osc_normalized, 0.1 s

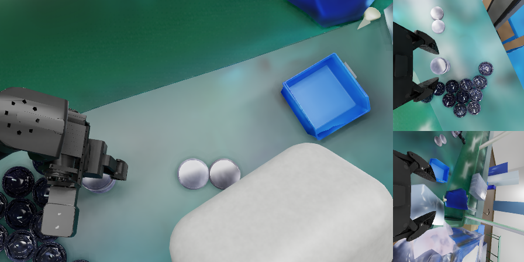R 259 -455 216, 75 28 -60, 37 -93 1, 92. L 287 202 73, -9 4 -100, 42 91 0, 75. Camera 143 50 1091, 15 -5 -99, -32 -95 0

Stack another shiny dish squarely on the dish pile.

[0.000, 0.000, 0.000, 0.000, 0.000, 0.000, -1.00, 0.002, 0.000, 0.039, 0.000, 0.000, 0.000, -0.63]
